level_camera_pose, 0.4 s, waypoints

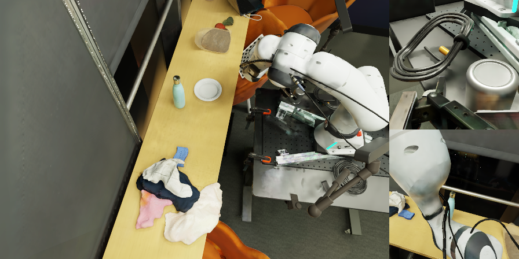R 541 1172 791, 75 34 -57, -62 3 -79, 88. Camera 1394, -1 89 45, 100 1 0
R635793448575534443438503421088

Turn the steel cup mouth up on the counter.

R634794446573536441437500422088
